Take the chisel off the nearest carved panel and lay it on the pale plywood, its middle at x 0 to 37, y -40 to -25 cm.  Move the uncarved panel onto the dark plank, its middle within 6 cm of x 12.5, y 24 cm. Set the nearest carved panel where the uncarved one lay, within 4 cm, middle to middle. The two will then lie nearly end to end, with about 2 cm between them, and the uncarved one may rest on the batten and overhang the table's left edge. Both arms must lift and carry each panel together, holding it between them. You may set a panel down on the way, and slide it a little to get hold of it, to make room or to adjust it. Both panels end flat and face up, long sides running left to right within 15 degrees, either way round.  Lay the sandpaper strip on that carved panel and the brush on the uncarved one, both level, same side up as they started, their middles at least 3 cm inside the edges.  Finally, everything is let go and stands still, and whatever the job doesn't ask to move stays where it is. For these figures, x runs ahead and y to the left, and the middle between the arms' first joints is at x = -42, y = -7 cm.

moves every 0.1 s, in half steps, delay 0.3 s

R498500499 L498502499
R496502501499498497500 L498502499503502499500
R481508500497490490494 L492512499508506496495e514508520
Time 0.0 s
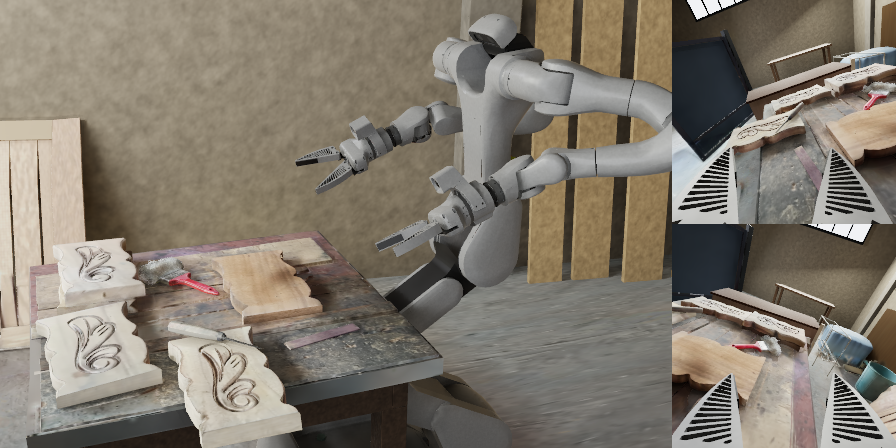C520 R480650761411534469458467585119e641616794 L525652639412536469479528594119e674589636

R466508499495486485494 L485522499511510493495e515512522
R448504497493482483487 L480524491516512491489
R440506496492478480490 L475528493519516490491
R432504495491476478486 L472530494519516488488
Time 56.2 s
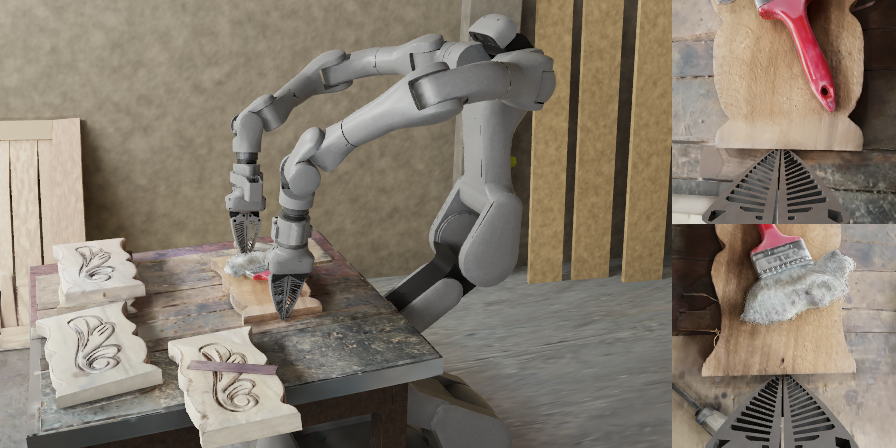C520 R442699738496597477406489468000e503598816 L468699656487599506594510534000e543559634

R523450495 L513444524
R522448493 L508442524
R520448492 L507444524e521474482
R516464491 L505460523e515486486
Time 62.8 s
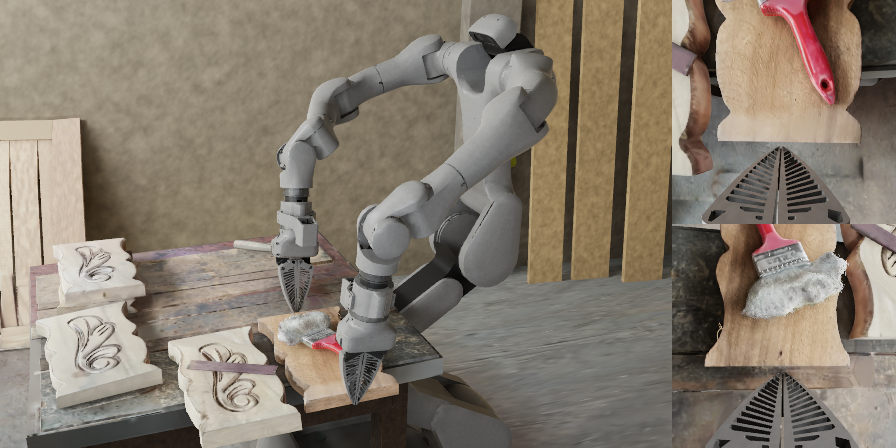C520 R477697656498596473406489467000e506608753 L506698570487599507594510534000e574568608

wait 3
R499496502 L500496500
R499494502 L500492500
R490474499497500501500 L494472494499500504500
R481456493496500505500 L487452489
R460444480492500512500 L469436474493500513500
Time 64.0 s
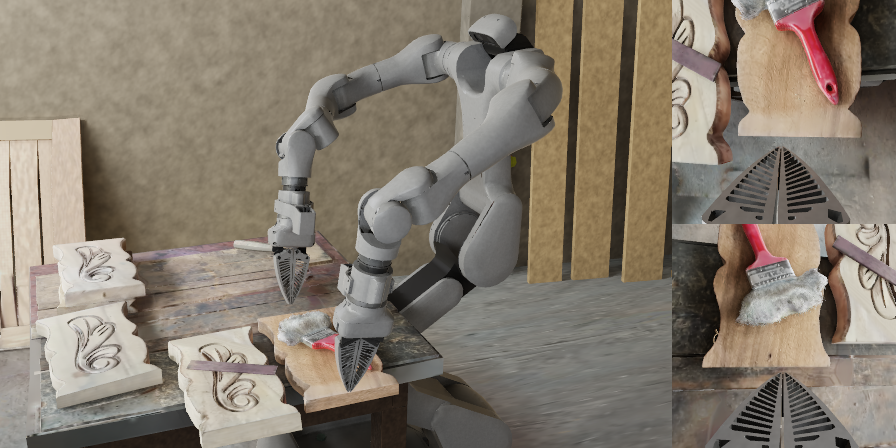C520 R473689653493595470407483467000e504605755 L502689568481598505593516533000e578564607

R462496474488496517500 L462490474490498522500
R444496466482496526500 L449492465487498530500
R469502479488496515500 L470498477491498518500
R467504478490496516500 L472504477491498518500
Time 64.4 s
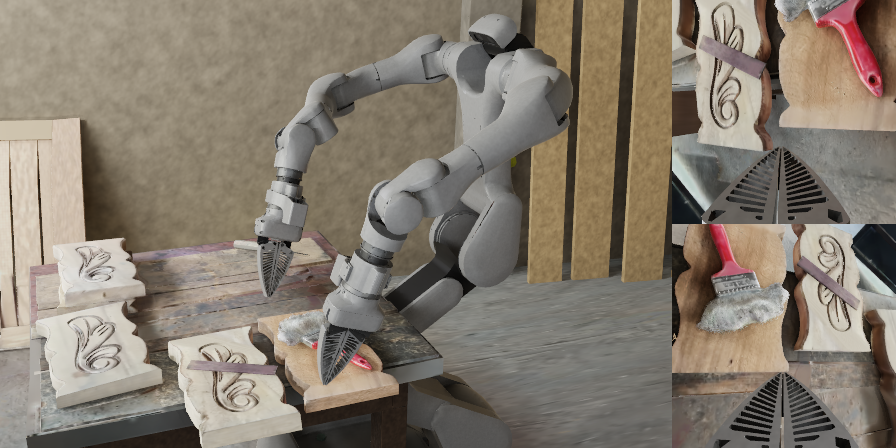C520 R461683647480590461412466468000e503605756 L491682561463593497588536532000e585562606

R446496466485496524500 L452498466487500530500
R467504478488496515500 L472504477491500520500
R467508480490496516500 L474506478491498518500
R446500468485496524500 L454500467488498528500
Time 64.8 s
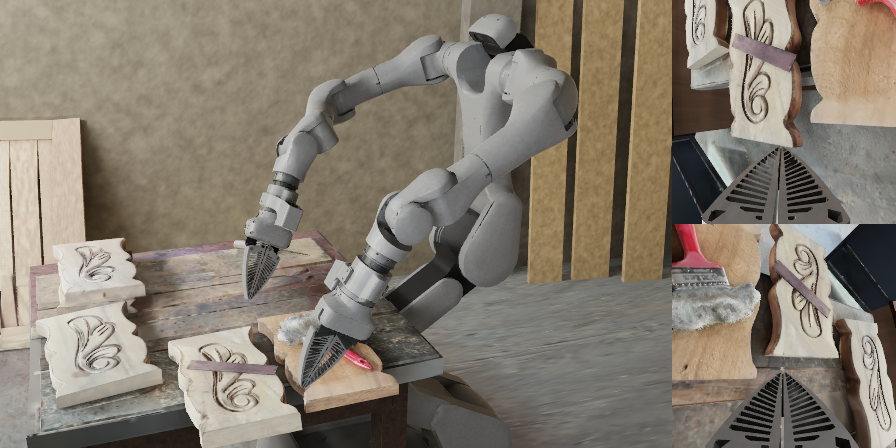C520 R449681639465579450420447471000e504611760 L480680554444582489577556528000e587565605

R467508480490498516500 L473504476490500518500
R472518484492498512500e520528498 L476514479491500514500
R460514475490496516500 L461510473491500520500
R468520476492498512500 L467518478492500516500
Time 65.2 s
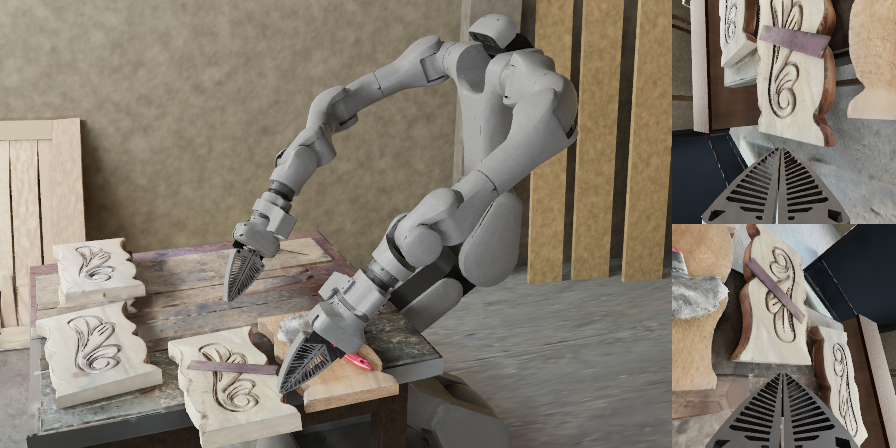C520 R442681635458571444427436474000e506615761 L474680550434573484569568526000e587569605

R479520480495498509500 L477526486494500511500
R486522485496498505500 L480526491497500508500
R491522488499498504500 L486526493498500506500
R493518491499498504500 L487522493496500505500
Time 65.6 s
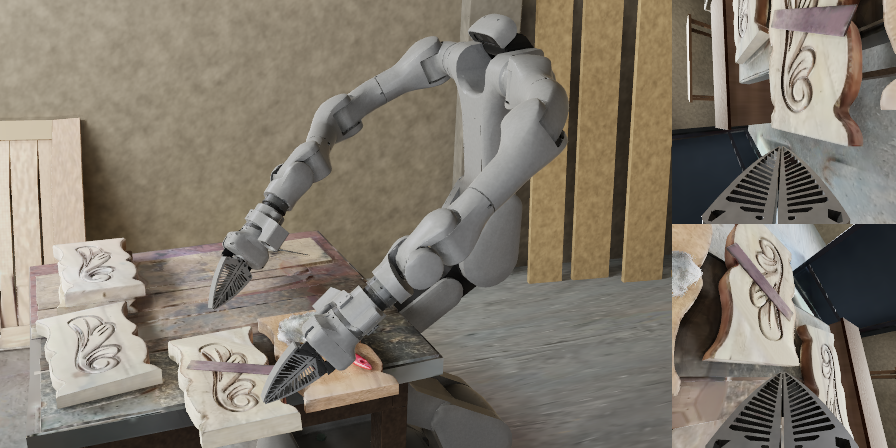C520 R433683631451563439435428478000e510619760 L467682544425562479559578521000e580575606

R496512492 L492516497
R499514496 L496514501
R502512494 L498510499
R503514497 L498512499
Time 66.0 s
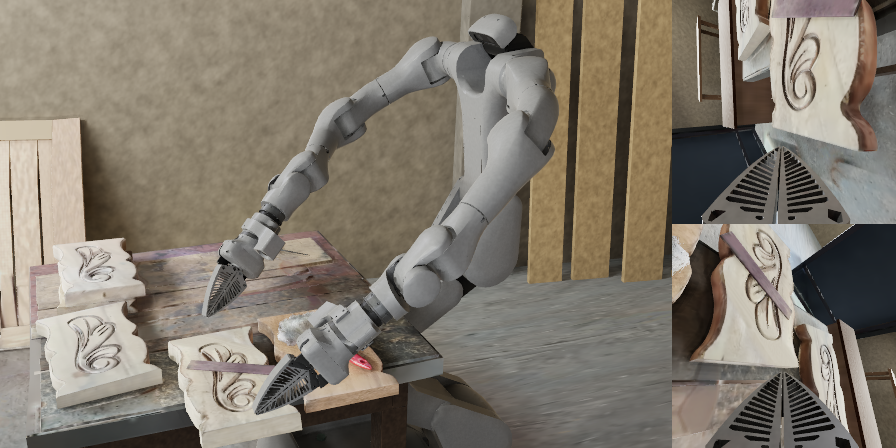C520 R431687630450561438436426479000e512621757 L464686543423560478556580520000e575581608

R503512497 L498510499
R503514497 L498510499
R503510497 L498506499
R505506498 L500504500
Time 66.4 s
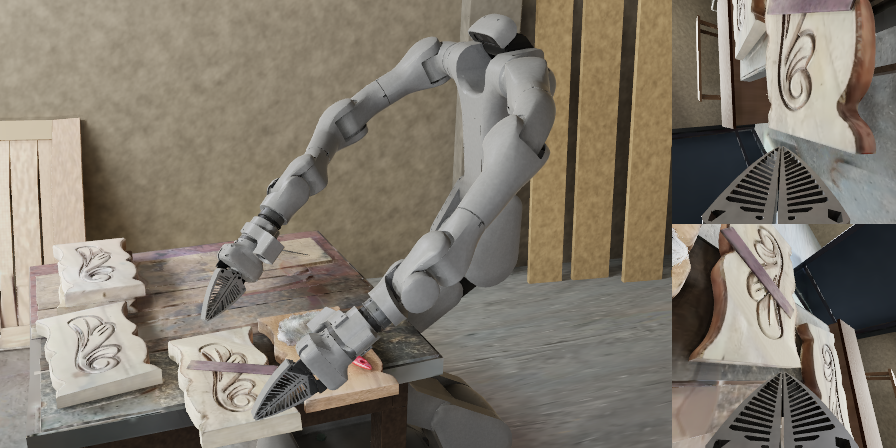C520 R431688629450561438436426479000e512621757 L464687542423559478556580520000e574583609

R503506497 L500504500
R503504499
R503504499
R503502499
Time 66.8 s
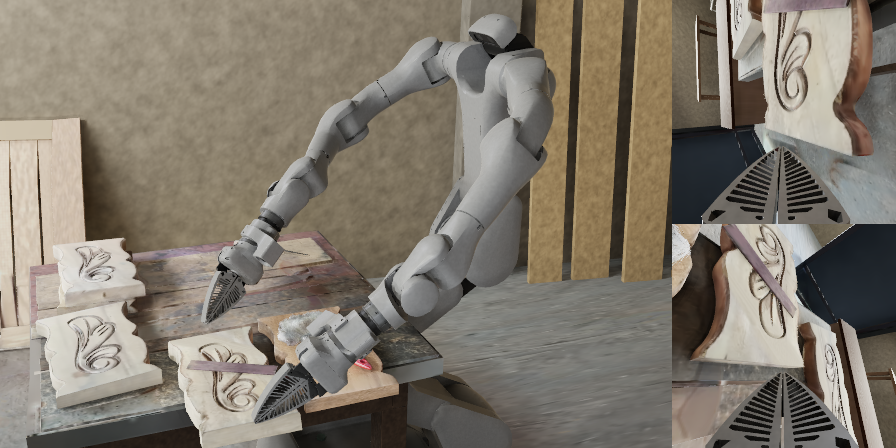C520 R431690629450561438436426479000e513622756 L464689542423560478556580520000e573584609

R503502497 L498496499
R503502499
R503502499
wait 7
R500504500 L500504500
R500506500 L500506500
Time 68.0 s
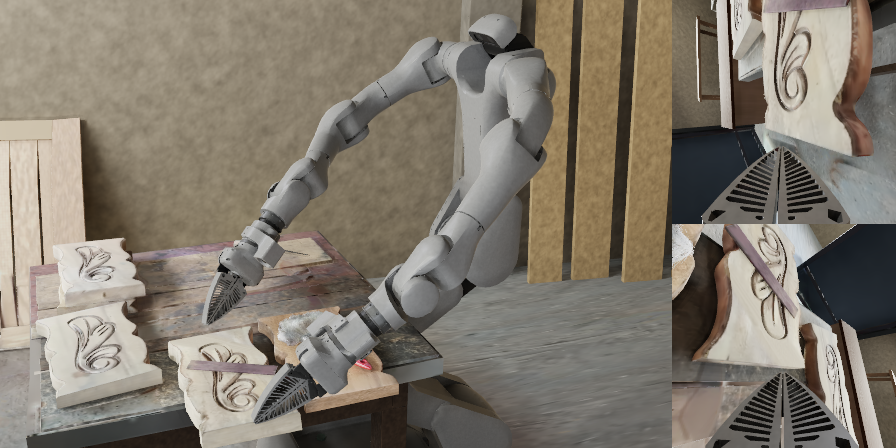C520 R431690629451561438436426478000e513622756 L464689542423559478556580520000e573585609

R503520499 L499520502
R503532497 L499532504
R506536496 L502538507
R506532496 L501538509
R505520493 L501526509
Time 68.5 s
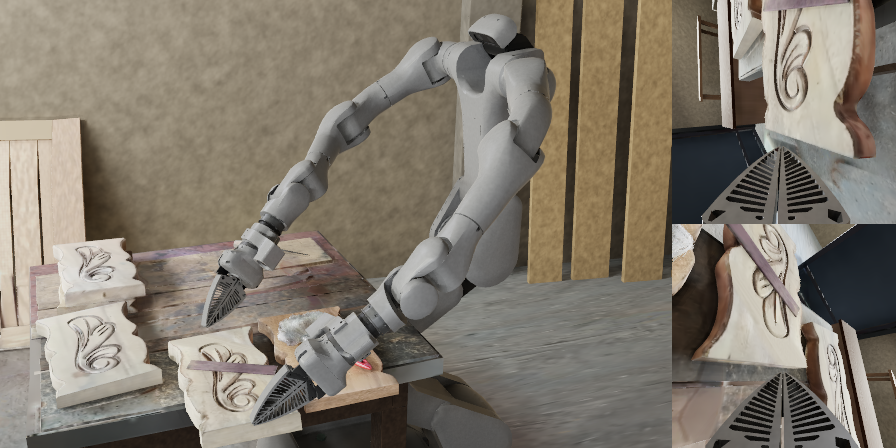C520 R431692629450560438437426478000e514622755 L463690542422559478555581520000e571586610

R505510493 L501518509
R505504491 L499510508
R507504492 L499508508
R507502492 L499504508
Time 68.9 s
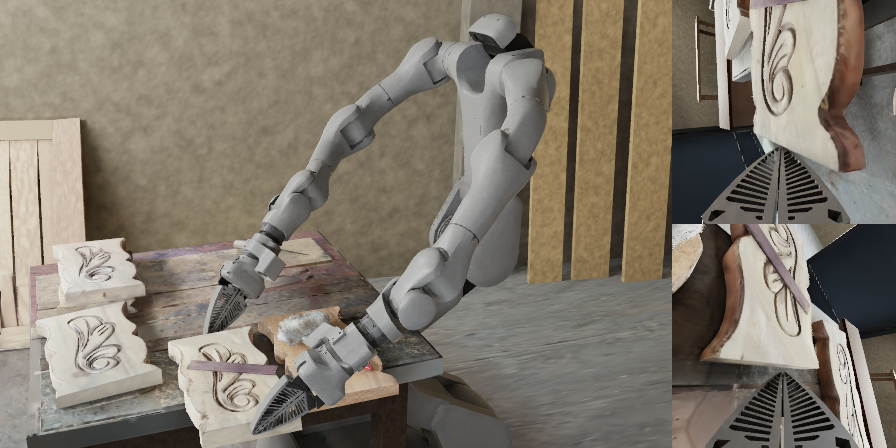C520 R432698628450561438437426478000e517624752 L463695544422559478556581520000e569591612

R507502492 L499502508
R505500493 L497500509
R507500492 L495500513
R510486491 L495488513
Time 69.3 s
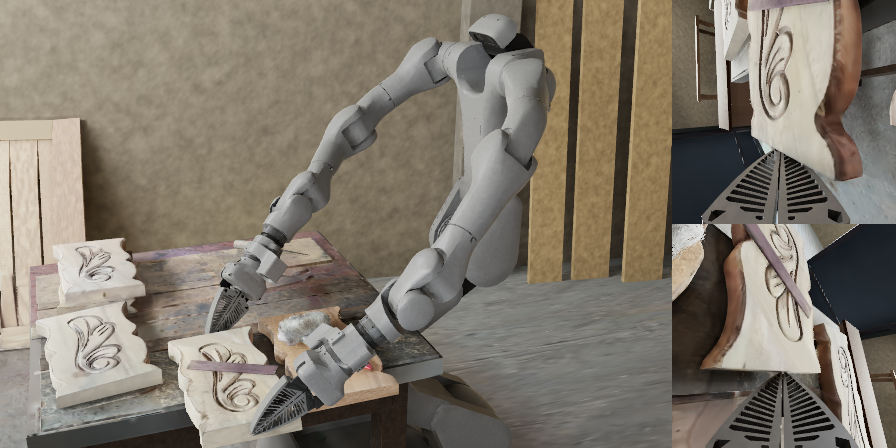C520 R432698627450561438437426478000e518623750 L462696545423559477556581520000e569590612

R512472491 L495474513
R512452489 L493452513
R509434486 L493438514
R507430486 L491434514
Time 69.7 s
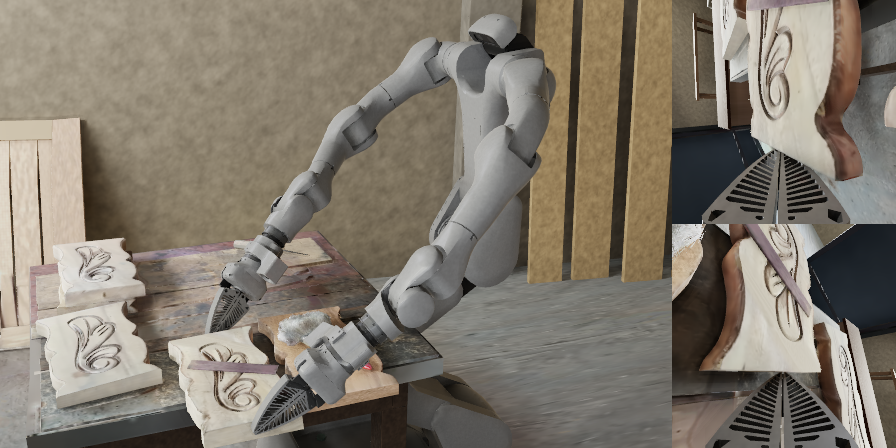C520 R433697627450561439436426478000e517623751 L463695545423560477557580520000e572586610

R508432484 L488436515
R510452484e493496508 L488456515e529480489
R510466484e499502504 L488472515e519494494
R514486486 L496498518
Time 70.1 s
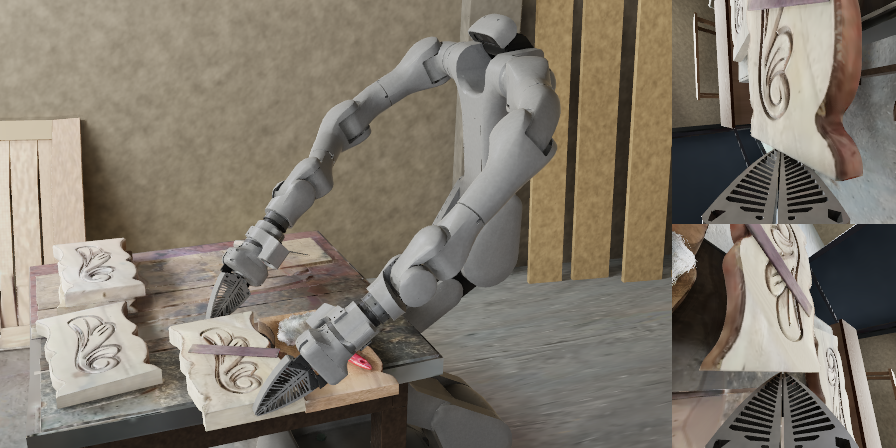C520 R433687627449562440437426477000e514621754 L464685546424560476557580520000e578578607

R513492488 L498506518
R509488486 L493504519
R509488486 L493502519
R509488486 L494502517
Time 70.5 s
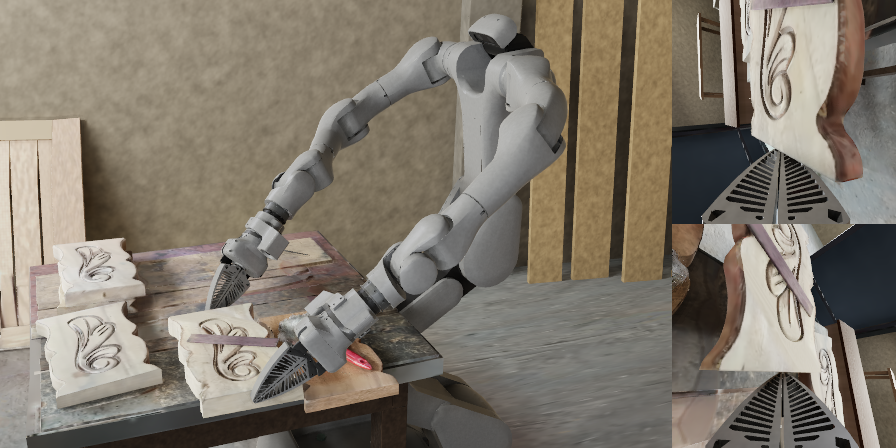C520 R433684627450561439436426478000e513620754 L464681545423559476556581520000e581576606

R509488486 L494502517
R509488486 L492502516
R509488486 L492502516
R509488486 L492502516
R510488484 L492502516
R510488484 L492502516
R509488486 L492502516
R509488486 L492502516
R508488490 L490500522
R506486494 L489500526
R497486520497498501500 L481498553503506503500
R490484545 L473496575503506503500
R484486558500502500500 L467492588504506501500
R483486560 L464488589503506503500
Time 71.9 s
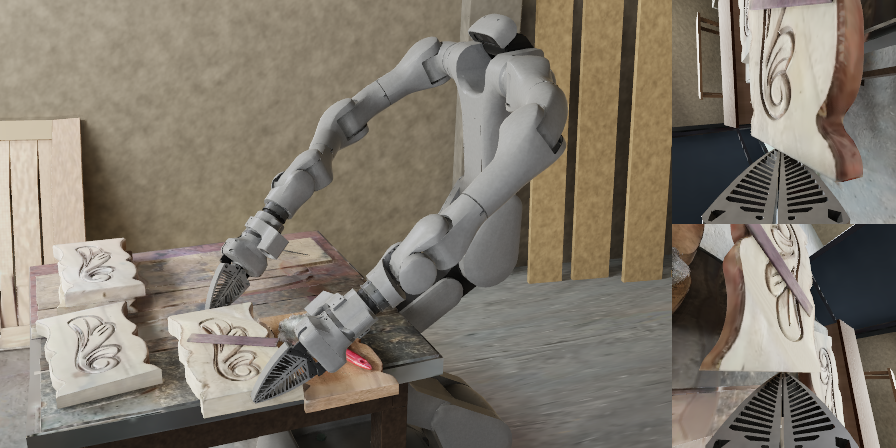C520 R433684629449561439437426478000e512621758 L463682548423559476556580520000e582575605

R485486556 L465490587503506503500
R484486558499500502500 L465492587504508501500
R484486558 L465490587504508501500
R484486558500500500500 L466490590503506503500
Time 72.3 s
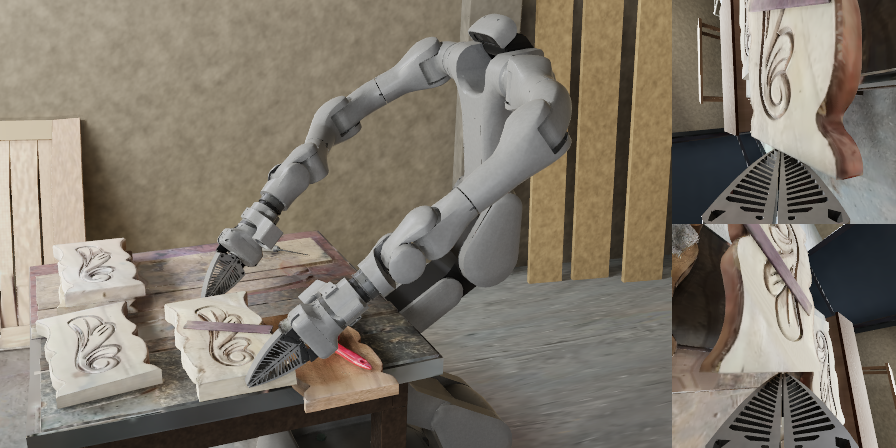C520 R428683644448562441437426478000e508621770 L459681562423559478556580520000e584573605

R483486560500502500500e501506551 L468492591503506503500
R484484558e504506550 L466492590504506501500
R488494559500500500500 L466490590504506501500
R486492559 L466488590503506503500e489506502
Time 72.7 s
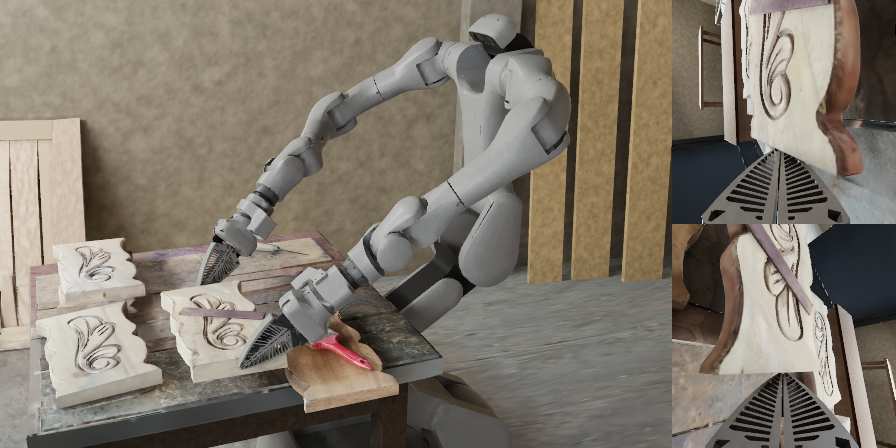C520 R423682657446562443437425478000e506621782 L454680576422559480556580520000e583572605

R483484555500500500500 L465488587503506503500e489510502
R485484556 L477506589504506501500
R485484554500500500500 L479508590504506499500
R485486556 L473498590504506501500
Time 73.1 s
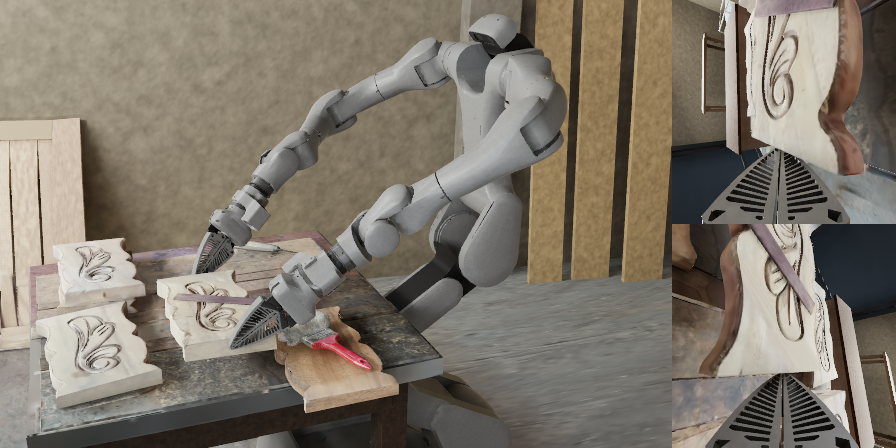C520 R419682670445563445437426478000e506621791 L449678588421558482555581520000e581572606

R485488556e513500547 L471494589502506501500
R486488557498500499500e516500546 L471496589502506501500
R490496558500500500500 L470494591503506503500
R488492557500500500500 L473496590504506501500e475516510
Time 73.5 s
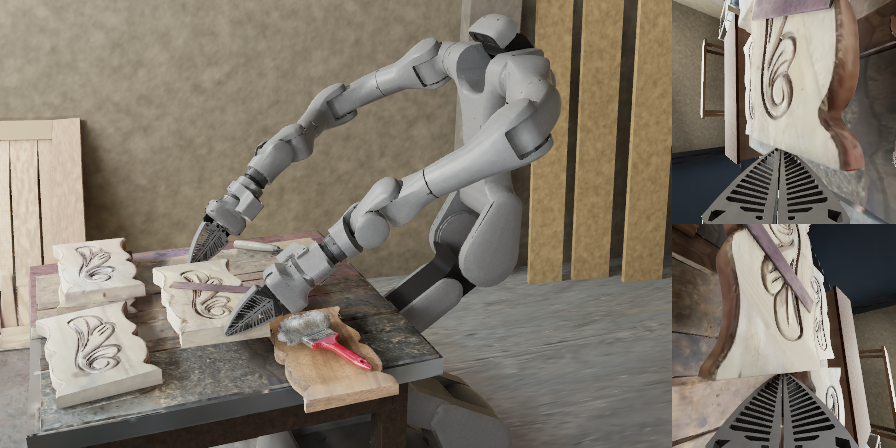C520 R413680686444563447437426478000e507619802 L444679604421559484556580521000e576573607

R486486557500500500500 L476498591504508501500e475518510
R493488557 L486508593502508501500
R495488556500500500500 L485504590504506501500
R501490558 L489496592504506501500
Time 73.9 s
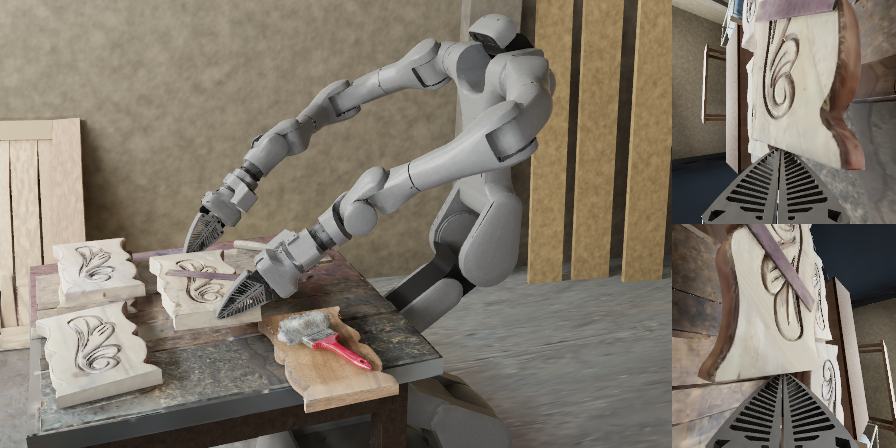C520 R409680700442564449437426478000e510617811 L439677618420558486555581520000e570575610

R510490556 L499498593504506501500
R512492557499500502500e530494547 L502498592504506501500
R524494553e534494548 L514502588504506501500
R541508553501500498500 L525506585504506501500e496530505
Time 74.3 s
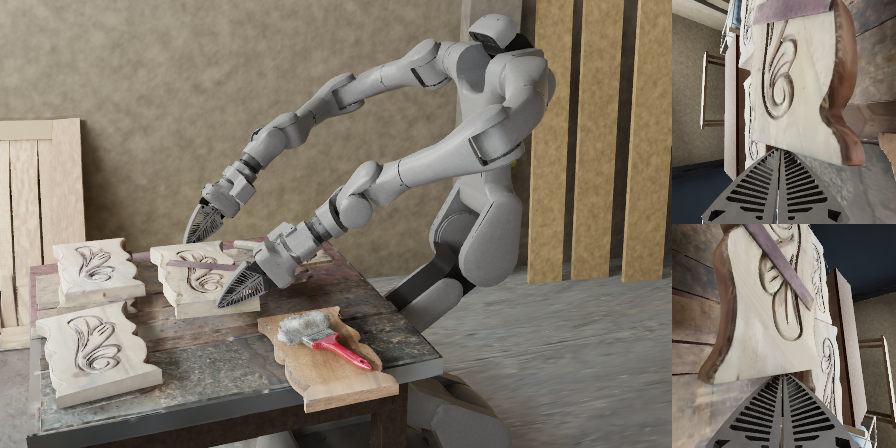C520 R408680715442565451437426478000e514615821 L438678633420559488556580520000e566577612

R540508544 L526508577504506501500e499532504
R550504528500500500500 L541520563502506501500
R564510518 L555522553502506501500
R571514516 L561522551504506501500
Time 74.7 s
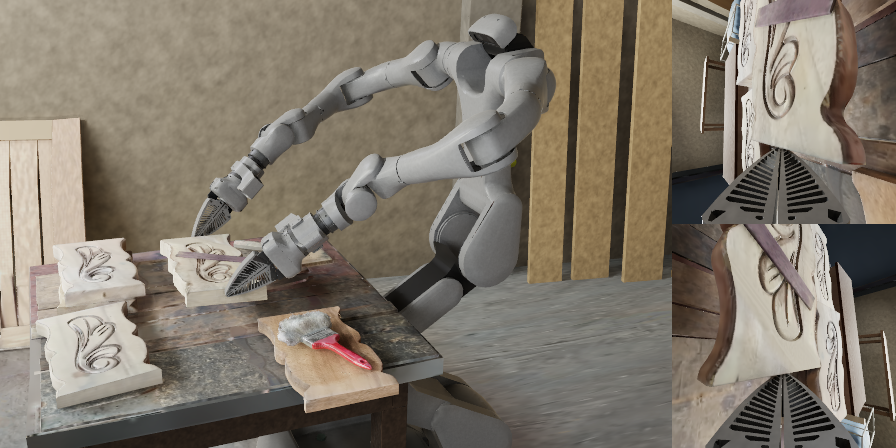C520 R411680727440565453437426478000e520612829 L441678644419558490556581521000e564580613

R572516517500500500500 L561522549506506502500
R574516513e540496531 L564524548506504502500
R576520512e539496528 L562524545504504501500
R557522505501498498500 L542516536504504501500
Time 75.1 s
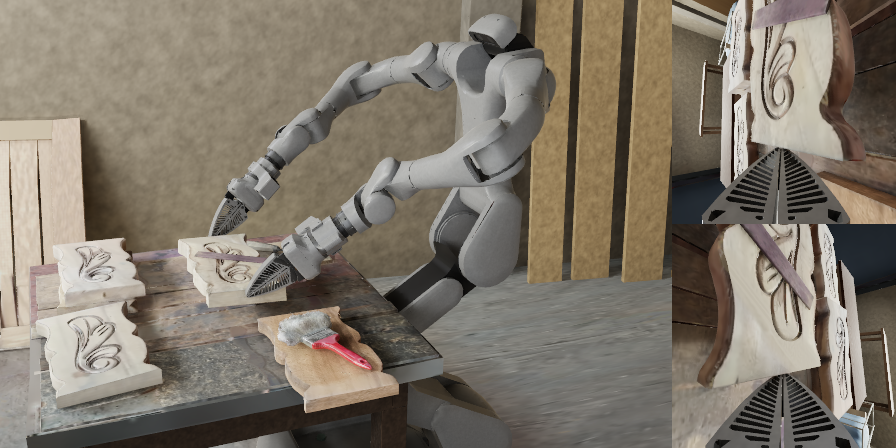C520 R422683734439565454437425478000e526609837 L452682652419558492556581520000e567584612

R557524505 L539518535504506501500e521526495
R552514502498500499500 L541516535503506503500
R551518501 L541522535
R534520495 L522520527
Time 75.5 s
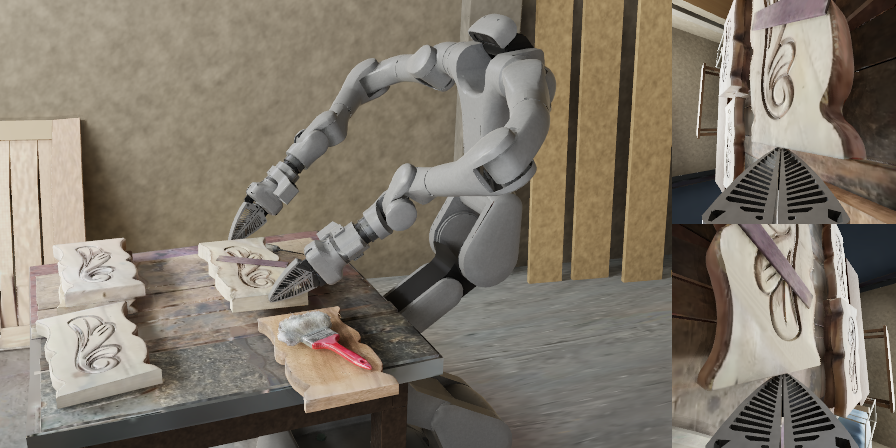C520 R433687738438565456437425478000e533608842 L463687656419558493556580520000e571589611

R520520490 L509518522
R515520488 L502518520
R509514486 L497514516
R505508485e508520496 L495510513
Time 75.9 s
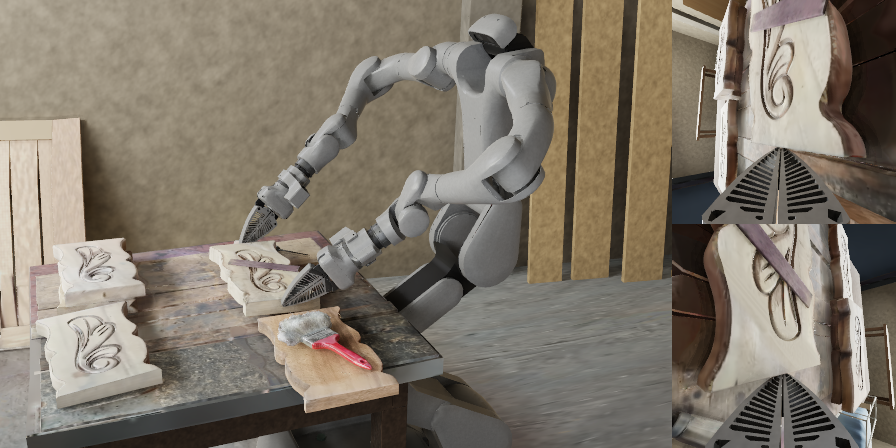C520 R439691741438566457437426478000e536607844 L470692659419558494556580520000e574593610

R505508485e508520496 L498512512
R515520493 L497508509
R511514493 L500508506
R508506496 L506510502
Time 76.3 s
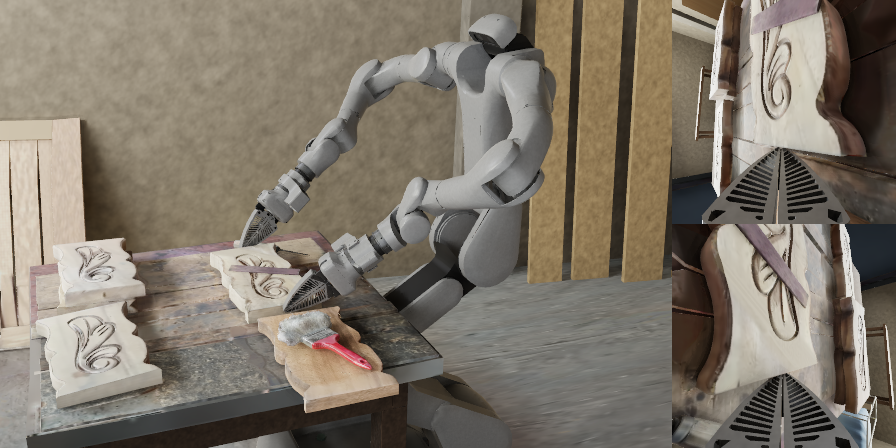C520 R439694741437565457437425478000e537609844 L470695660419558495556580520000e574595611

R506504500 L506508500
R505504504 L508508496
R504504508 L507504492
R500502511 L504502489
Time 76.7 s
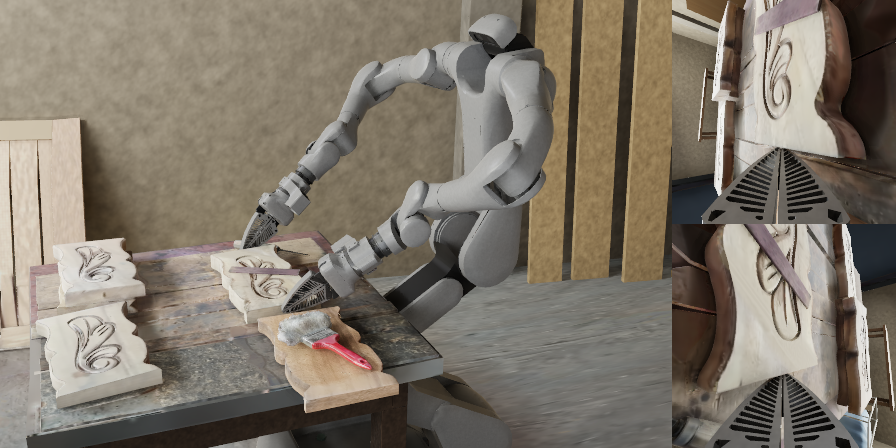C520 R439695741438565456438425478000e538609844 L470696659418557496555581520000e574595611

R495502513 L503500492
R495500509e508506501 L501500496
R497500503e506508500
R513516505
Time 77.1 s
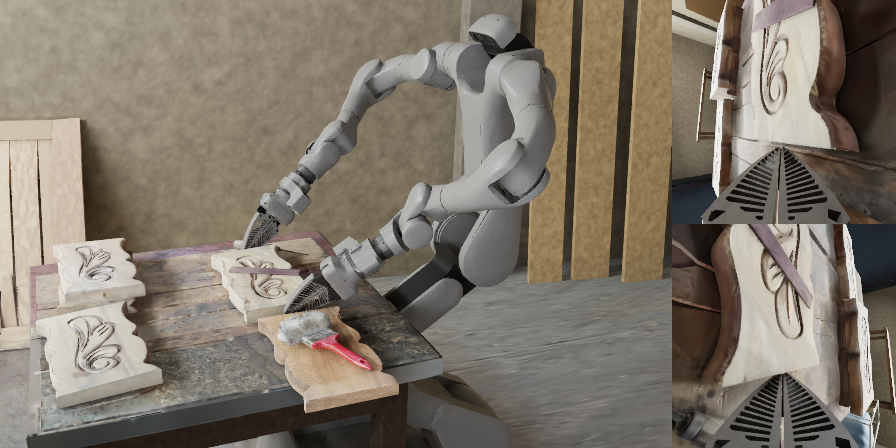C520 R440696742439565455437425478000e538608845 L471696658418557496555581520000e576595610

R506506502 L501502503
L501502503
hold
hold
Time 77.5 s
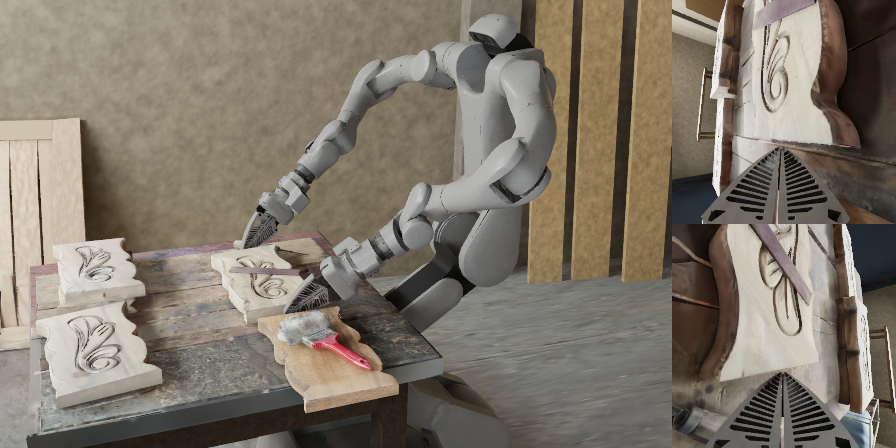C520 R439696743439565455437425478000e539609845 L471696657418557496555581520000e576594610

hold
R500496500 L500496500
R500490500 L500490500
R497464503501500503514 L501468498500500500514
R496444505501500503505 L503448492500500500505
R488432511501500496516 L499434485502500494516
R485428514501500490513 L497428480505500491513
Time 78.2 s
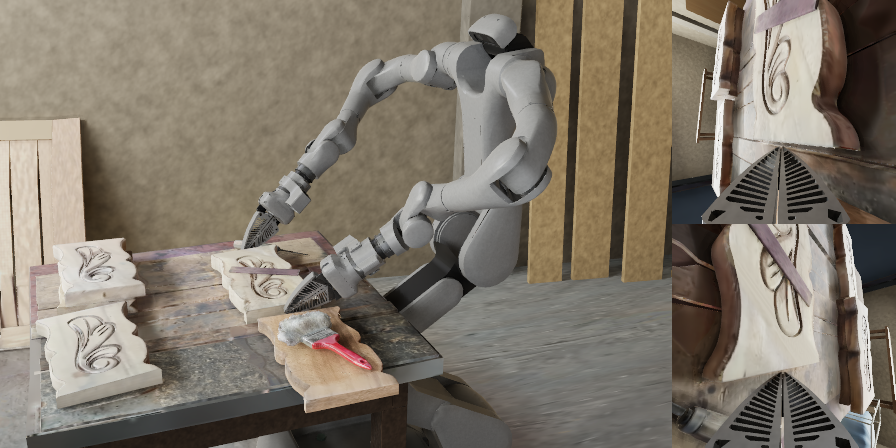C520 R440694743439565455437426478001e539608846 L471694658418557497556581520001e577593609

R490440516502496482540 L491424471508502488540
R508472526504494470536 L491428471510504482535
R499470527504496470540e485512488 L486424468510504482540
R487454519503496473540 L483422469512502483539
